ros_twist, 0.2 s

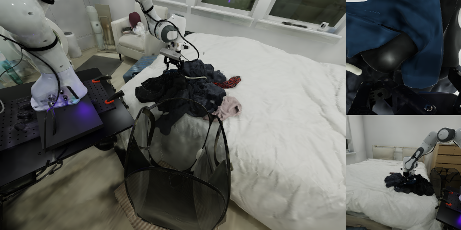R 634 -20 134, -1 1 -100, -39 92 1, 88. Camera 49 -698 638, 47 49 -74, 79 -61 9

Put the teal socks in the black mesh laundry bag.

twist: {linear: {x: 0.002, y: 0.001, z: -0.027}, angular: {x: 0.00, y: 0.00, z: 0.00}}
gripper: {position: 0.088}
